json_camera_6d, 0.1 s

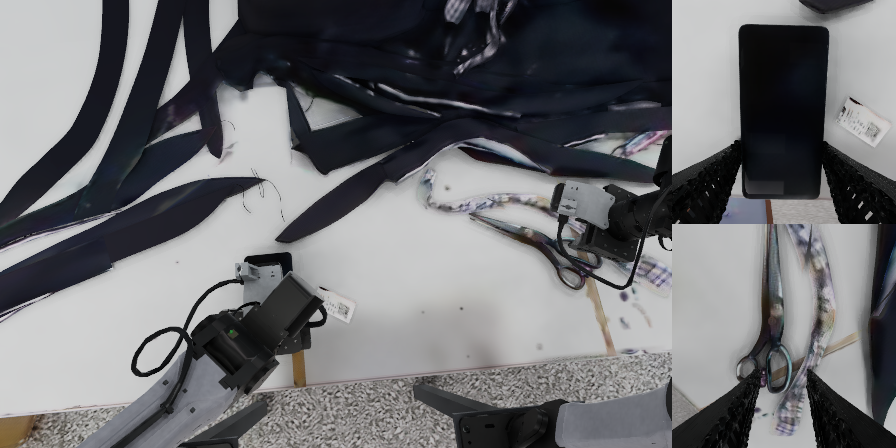R 403 15 709, -12 20 97, 38 -89 23, 47. L -105 156 691, -4 4 100, 99 -9 4, 82. Camera 750, 1 -29 -96
{"right": {"position": [0.403, 0.015, 0.709], "rotation": [-0.916, -0.399, -0.035, 0.380, -0.895, 0.234], "gripper": 0.047}, "left": {"position": [-0.105, 0.156, 0.691], "rotation": [-0.096, -0.995, 0.035, 0.995, -0.094, 0.042], "gripper": 0.082}}

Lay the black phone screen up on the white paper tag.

{"right": {"position": [0.412, 0.023, 0.717], "rotation": [-0.923, -0.378, -0.063, 0.346, -0.893, 0.289], "gripper": 0.048}, "left": {"position": [-0.111, 0.151, 0.679], "rotation": [-0.186, -0.981, -0.050, 0.980, -0.189, 0.064], "gripper": 0.041}}
